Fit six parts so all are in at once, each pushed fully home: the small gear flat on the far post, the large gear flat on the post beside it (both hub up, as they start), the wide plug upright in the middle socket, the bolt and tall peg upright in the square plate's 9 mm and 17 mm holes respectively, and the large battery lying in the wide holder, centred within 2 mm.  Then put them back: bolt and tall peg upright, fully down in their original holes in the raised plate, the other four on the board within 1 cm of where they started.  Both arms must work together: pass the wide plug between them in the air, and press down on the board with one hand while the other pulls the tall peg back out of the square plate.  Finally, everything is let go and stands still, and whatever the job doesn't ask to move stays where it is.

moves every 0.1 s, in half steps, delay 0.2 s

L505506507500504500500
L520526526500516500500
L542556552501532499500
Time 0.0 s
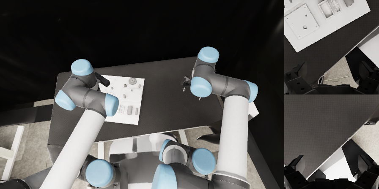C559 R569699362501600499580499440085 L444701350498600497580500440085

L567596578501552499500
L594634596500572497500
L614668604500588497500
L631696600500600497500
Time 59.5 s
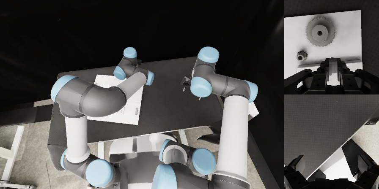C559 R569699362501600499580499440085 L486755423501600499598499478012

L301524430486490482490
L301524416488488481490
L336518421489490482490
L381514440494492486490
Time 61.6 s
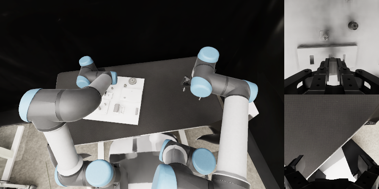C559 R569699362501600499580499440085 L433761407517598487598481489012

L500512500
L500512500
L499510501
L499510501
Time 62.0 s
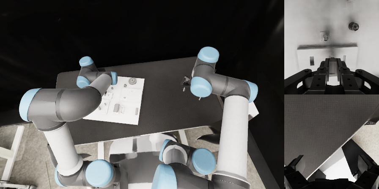C559 R569699362501600499580499440085 L433762407517598487598481489012

L497508503
L497508503
L497506503
L497506503501502501490
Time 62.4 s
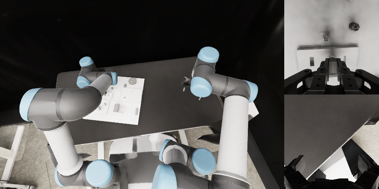C559 R569699362501600499580499440085 L433763407517598487598481489012

L497506503503502506490
L499506501506500508490
L500506500508500512490
L501506499509500514490
L504504498511500515490
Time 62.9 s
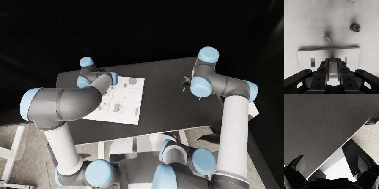C559 R569699362501600499580499440085 L432763407517598488598482489012

L503502497512500516490
L503502497512500516490
L503502497512500516490
L503502497512500516490
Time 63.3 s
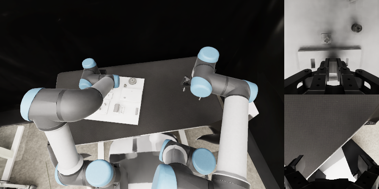C559 R569699362501600499580499440085 L432764407511599492599489488012

L503502497511500515490
L503502497509500511490
L501502499508500510490
L501502499508500510490
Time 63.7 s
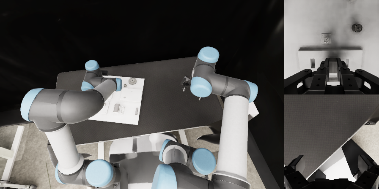C559 R569699362501600499580499440085 L433765407505600496599495488012

L501502499506500508490
L501502499503500506490
hold
hold
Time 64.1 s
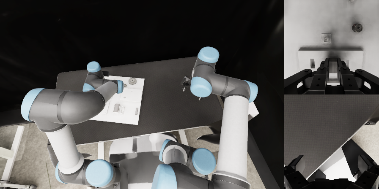C559 R569699362501600499580499440085 L433766407501600500599499488012

hold
hold
L501500499501500501514
L501500499501500501510
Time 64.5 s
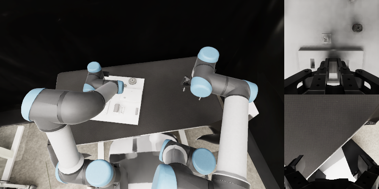C559 R569699362501600499580499440085 L433766407500600500599500488012

L501500499501500501510
L501500499501500501510
hold
hold
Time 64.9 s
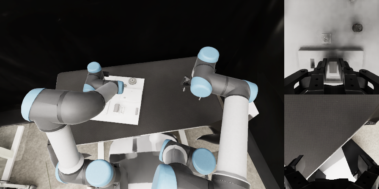C559 R569699362501600499580499440085 L433766406500600500599500488020

hold
hold
hold
hold
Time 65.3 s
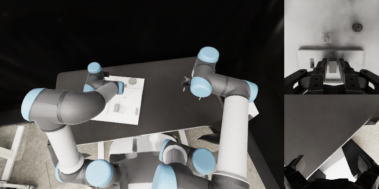C559 R569699362501600499580499440085 L433766406500600501599500488022

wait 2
L499494501
L499490501
L499480501
L499470501
L506460505500500500524
L513454509500500500524
L513462509500500500524
L512472508500500500523
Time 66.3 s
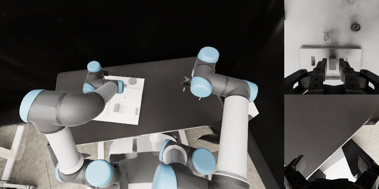C559 R569699362501600499580499440085 L433763406500600501599500488022

L506484505500500500510
L504492504
L500496503
hold
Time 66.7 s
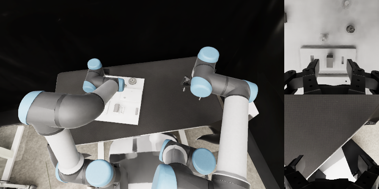C559 R569699362501600499580499440085 L435759407500600501599500488046

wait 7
L499504499
L500504497
hold
hold
hold
hold
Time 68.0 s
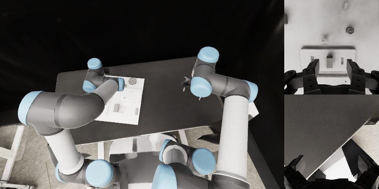C559 R569699362501600499580499440085 L435758408500600501599500488046

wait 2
L525500523
L587502577
L676506639
L666504629
L731512653
L681510613
L715516614
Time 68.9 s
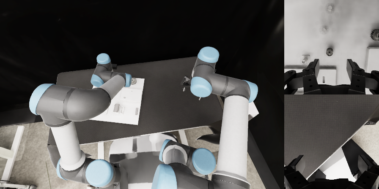C559 R569699362501600499580499440085 L449759419500600501599500488046

L696516594
L652512568
L603508545
L559502524
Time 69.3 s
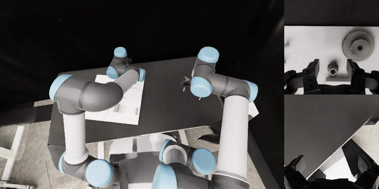C559 R569699362501600499580499440085 L473761433500600501599500488046

L530500511
L516498506
L509498502
L506498503
